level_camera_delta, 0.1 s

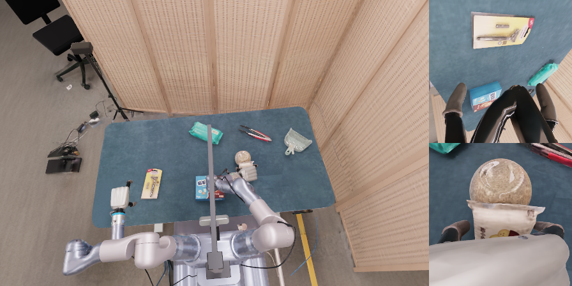R 153 1343 562, -13 66 74, 98 0 18, 88, tips -10 72 137, -20 149 143, -23 82 89, -39 73 79, -55 74 71. L -449 1217 374, 49 74 47, -19 -44 88, 96, tips 29 66 138, 42 150 141, 34 79 81, 48 76 68, 58 79 49. Camera 1403, -2 88 48, 100 2 0

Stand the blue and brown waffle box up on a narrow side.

R502499499500500499508t500501500i500499500
